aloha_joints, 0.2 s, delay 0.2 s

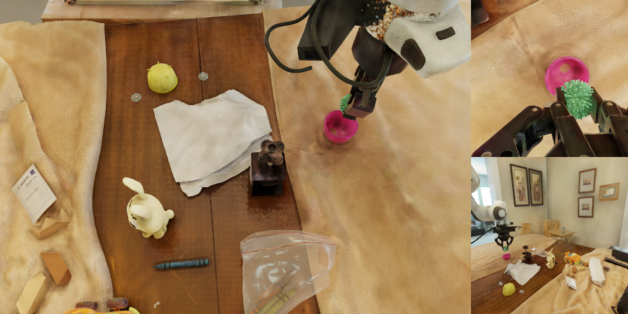R joints 32 25 5 -111 -4 135 -30, 494 375 95, -1 0 -100, -94 33 1, 29. Camera 818 189 545, -45 -1 -89, -1 100 0
[0.563, 0.440, 0.090, -1.934, -0.063, 2.359, -0.531, 0.32]

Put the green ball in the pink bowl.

[0.557, 0.470, 0.087, -1.952, -0.067, 2.407, -0.538, 0.00]
